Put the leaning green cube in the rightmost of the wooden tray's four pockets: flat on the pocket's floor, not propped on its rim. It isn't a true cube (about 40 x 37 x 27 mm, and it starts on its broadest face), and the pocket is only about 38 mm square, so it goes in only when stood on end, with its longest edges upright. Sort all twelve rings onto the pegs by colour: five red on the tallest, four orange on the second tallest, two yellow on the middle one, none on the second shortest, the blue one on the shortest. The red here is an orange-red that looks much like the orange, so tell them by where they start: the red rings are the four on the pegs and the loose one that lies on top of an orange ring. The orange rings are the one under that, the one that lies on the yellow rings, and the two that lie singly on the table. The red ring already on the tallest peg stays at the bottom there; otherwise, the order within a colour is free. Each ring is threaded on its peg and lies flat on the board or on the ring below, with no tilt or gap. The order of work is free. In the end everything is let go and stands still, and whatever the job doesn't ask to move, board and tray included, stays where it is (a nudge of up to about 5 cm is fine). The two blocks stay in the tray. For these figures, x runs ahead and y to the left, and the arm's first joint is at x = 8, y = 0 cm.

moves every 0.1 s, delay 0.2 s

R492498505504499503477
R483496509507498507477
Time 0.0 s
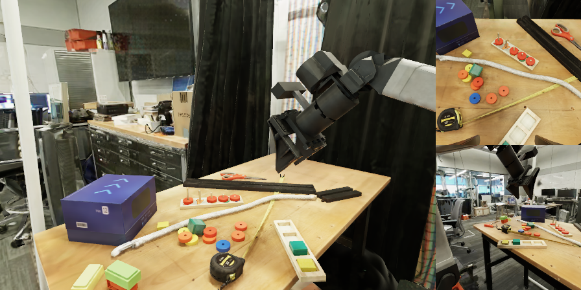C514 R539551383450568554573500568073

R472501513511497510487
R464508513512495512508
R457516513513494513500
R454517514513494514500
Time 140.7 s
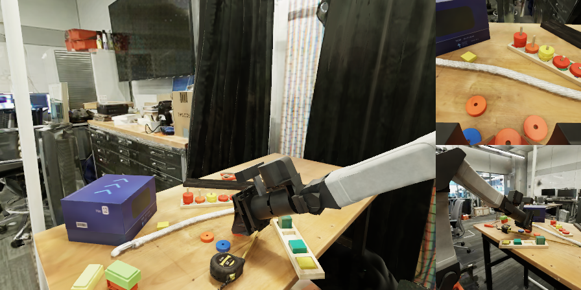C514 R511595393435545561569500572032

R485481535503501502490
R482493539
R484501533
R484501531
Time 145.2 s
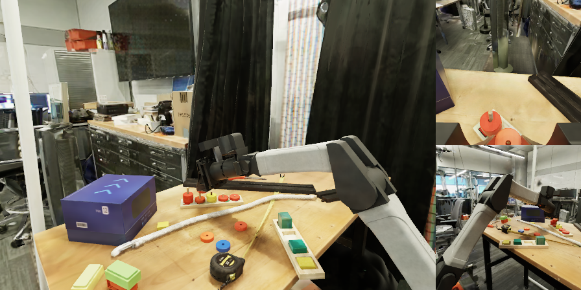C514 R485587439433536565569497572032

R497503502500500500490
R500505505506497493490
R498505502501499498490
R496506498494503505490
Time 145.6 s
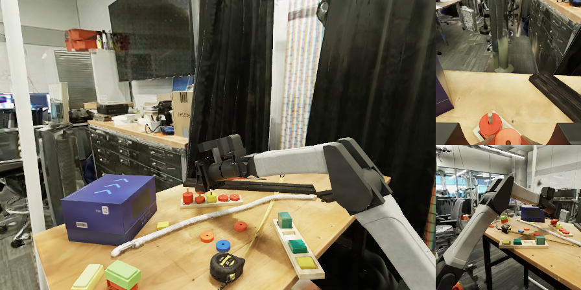C514 R483587440433535565569499572032

R499505499498501501490
R501505502505498494490
R499505500500500499490
R497505498493503505490
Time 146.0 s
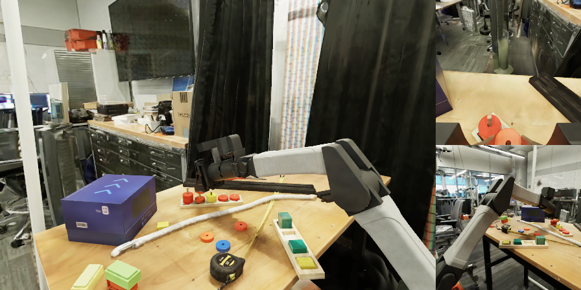C514 R483587441433535565569498572032

R498505499497501501490
R501505502505498495490
R500505500500500499490
R497506497493503505490
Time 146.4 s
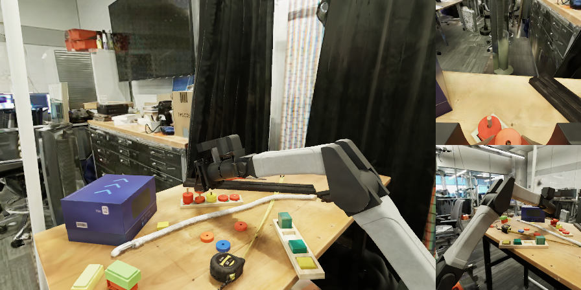C514 R483587441433534565569498572032

R497506497492504506490
R499506500498501500490
R502507503506497493490
R502507503507497492490
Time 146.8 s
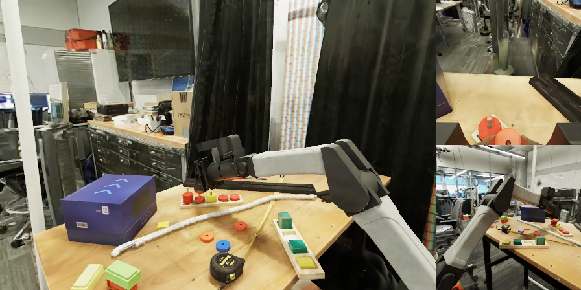C514 R482587441433534565569500572032

R501508501502499496490
R499508499496502501490
R498508498495502502490
R499506498496502502490
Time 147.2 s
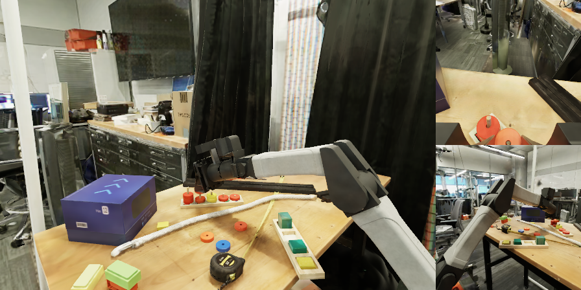C514 R483588442432535565568494573032

R499503498497502502490
R500503498498502501490
R500502498
R500503498
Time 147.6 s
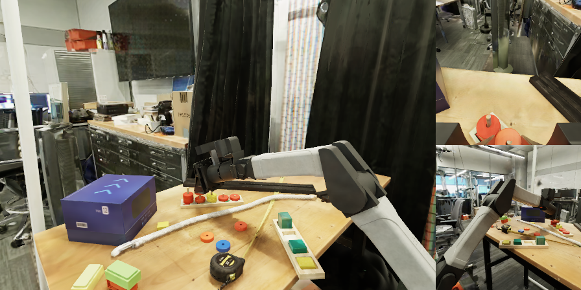C514 R482589442433535565568496573032

R500503499
R501503499
R501502499
R501502500
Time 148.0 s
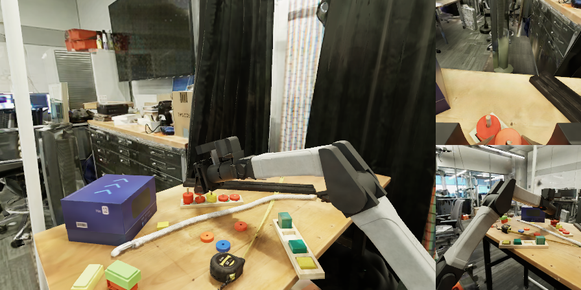C514 R482589442433535565569497573032

R501503500
R501502500
R501502500
R501506499499500499490
R502509499
R502512499498500498490
R502515498497500497490
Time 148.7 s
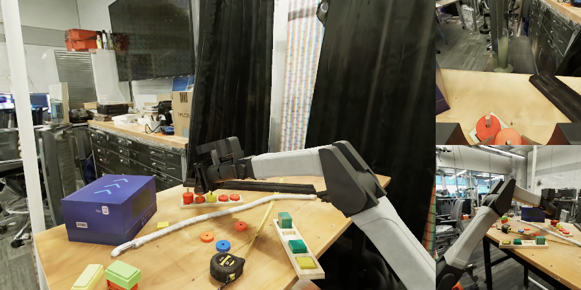C514 R482589442433535565569498572032

R503515497497500497514
R503514497497500497512
R503514497497499497510
R502510498498499498500
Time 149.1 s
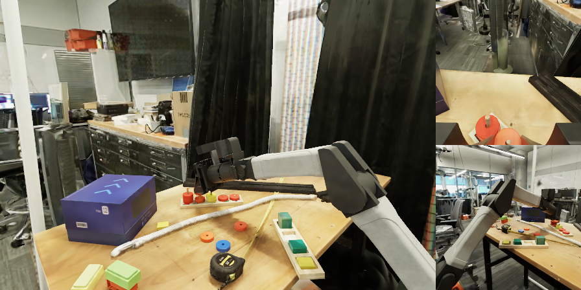C514 R483590442433535566569498572040

R500506499
R500506498
R499505499
R500499499
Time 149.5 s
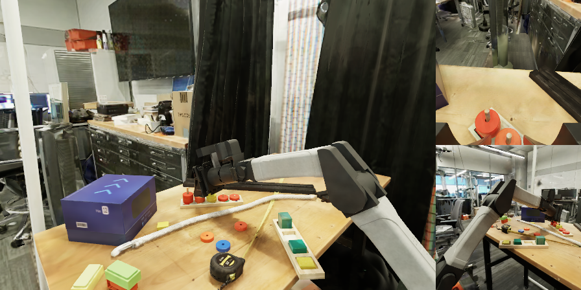C514 R483592441434537565569498572042

R500492500501500501500
R500478500503500503500
R499464500505500505500
R500452500507500507500
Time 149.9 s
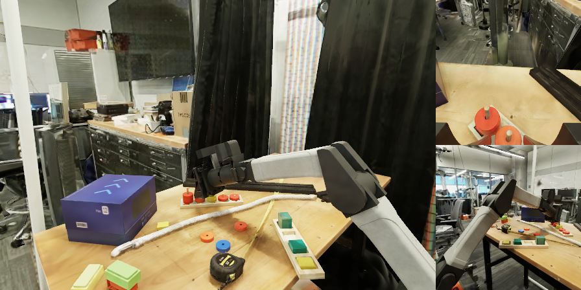C514 R483593441434538565569498572042

R500440499509500508500
R505436494510500509508
R509434489511500510508
R518444480510501509505
R522457475508501508500
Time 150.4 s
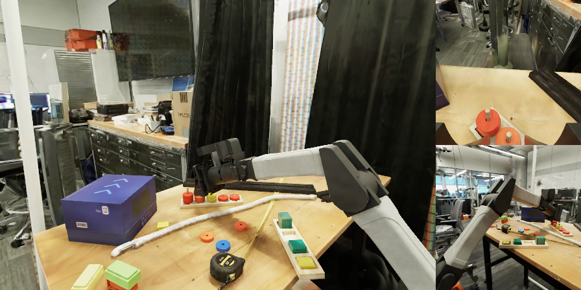C514 R484589440434536565569498572048

R525470471506501507500
R525476470505501506500
R524477471505501506500
R523474471505501506500
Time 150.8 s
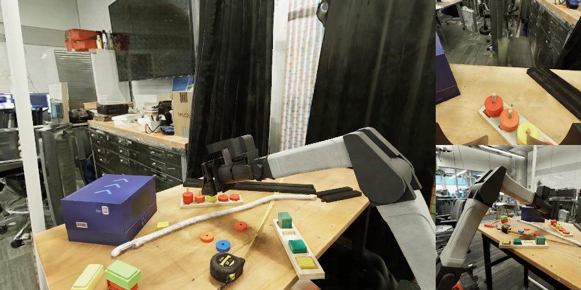C514 R492587431433535566570498572051

R523473471505502506500
R523474470505502506500
R514473481506502506500
R515476481505501506500
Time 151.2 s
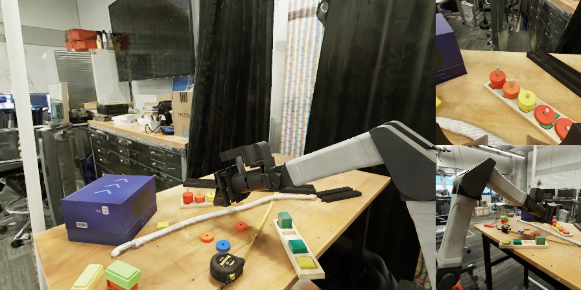C514 R502590420434538565570499572051

R518480479505502505500
R525486471503502504500
R524486472503502504500
R519483477504501505500
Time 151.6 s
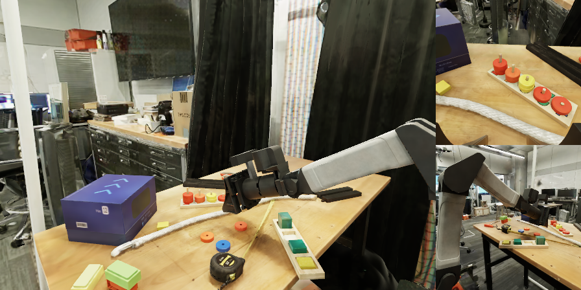C514 R508592412435539565570499571051

R515483482504501505500
R510483488504501505500
R506485492503501504500
R503487494503501503500
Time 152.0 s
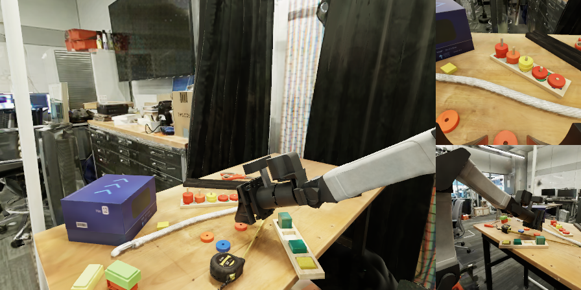C514 R515594404436541565571499571051

R502488495503501503500
R502489495503501503500
R502487497503501503500
R500486499503501504500
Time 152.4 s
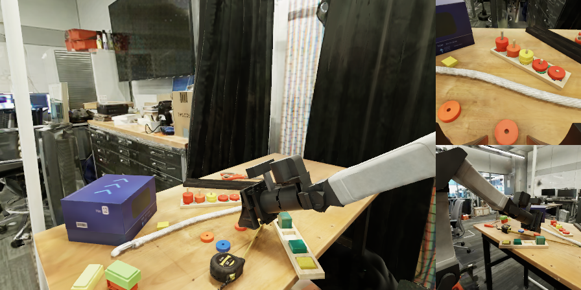C514 R518597401436543564571500571051

R498486501503501504500
R497488502503501503500
R496488502503501503500
R497488503503501503500
R496488502503501503500
R496488503503501503500
R497488502503501503500
R497488503503501503500
R497488502503501503500
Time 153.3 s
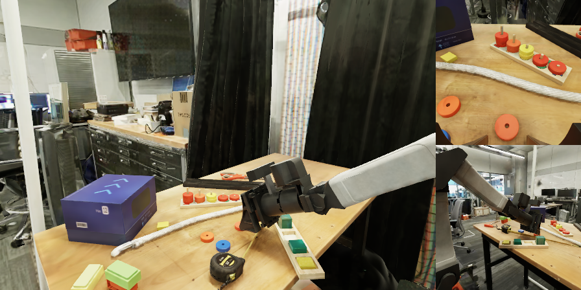C514 R518598401437544564571500570051

R497489502503500503500
R498490502502500502500
R499492501
R499493501
